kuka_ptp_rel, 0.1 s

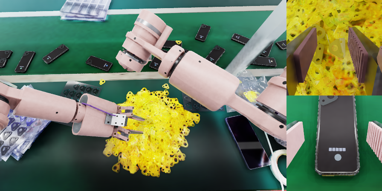R joints -34 94 47 -55 4 68 57, 607 -101 29, 68 1 -73, 1 -100 0, 61. L joints -118 -112 147 -91 -20 74 23, 307 -114 60, 4 -64 -76, -97 17 -19, 32. Camera 195 -128 497, 44 0 -90, -3 -100 -1

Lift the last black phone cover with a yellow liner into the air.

R: PTP_REL {A1 0.26, A2 -0.25, A3 0.01, A4 -0.78, A5 0.35, A6 0.86, A7 -0.15}
R: GRIP(62.2)
L: PTP_REL {A1 -0.39, A2 0.07, A3 -0.18, A4 -0.65, A5 -0.27, A6 0.81, A7 -0.29}
L: GRIP(33.3)
